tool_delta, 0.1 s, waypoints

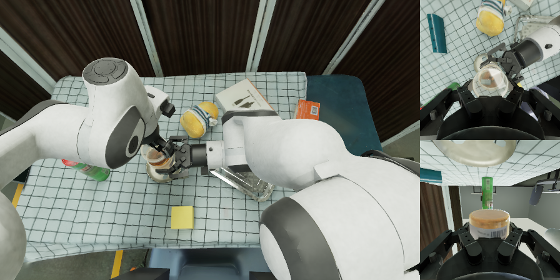R -173 685 236, -100 0 -7, 7 0 -100, 76. L -166 609 242, 0 100 -1, 87 -1 -49, 79. Camera 847, -1 92 40, 100 1 0

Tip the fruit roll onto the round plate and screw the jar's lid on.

R500500500500498500460 L501499499500501500460
